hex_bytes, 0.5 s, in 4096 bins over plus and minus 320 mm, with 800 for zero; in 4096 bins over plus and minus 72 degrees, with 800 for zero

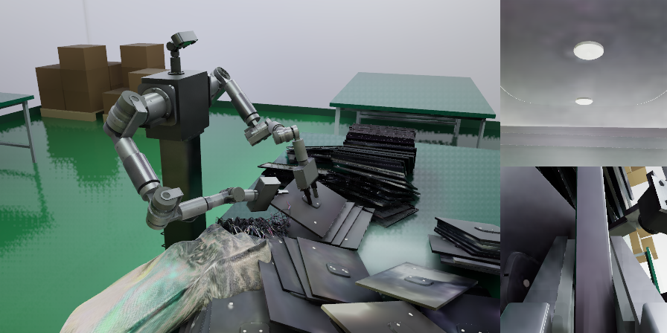R 147 750 1720, 80 20 56, 37 -91 -21, 9. L 270 776 1726, 28 95 -12, 44 -2 90, 71. Camera 905, 0 34 94, 100 0 0

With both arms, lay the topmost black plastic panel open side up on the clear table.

8017FD7FF7FE800803FFF7F27FE7FC8048177FD000
